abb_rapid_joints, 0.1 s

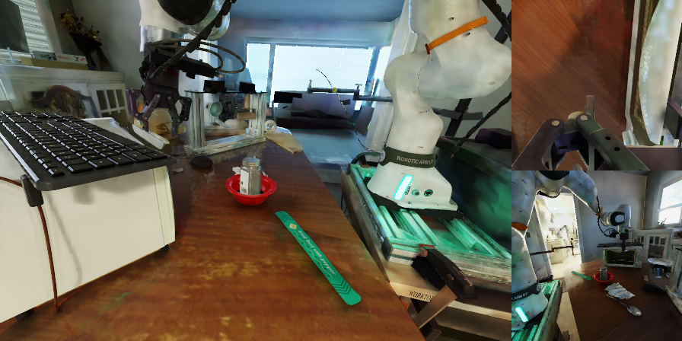R joints 31 25 -15 -104 15 133 39, 634 219 186, 7 13 -99, 53 83 14, 65. Camera 296 646 322, 19 -89 -40, -97 -24 6
MoveAbsJ [30.9,24.8,-14.8,-104.4,15.3,133.5,39.3], vmax, fine, tool0;
g_MoveTo 64.7;

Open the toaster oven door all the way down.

MoveAbsJ [30.8,21.4,-14.8,-110.1,16.1,137.6,37.7], vmax, fine, tool0;
g_MoveTo 63.7;
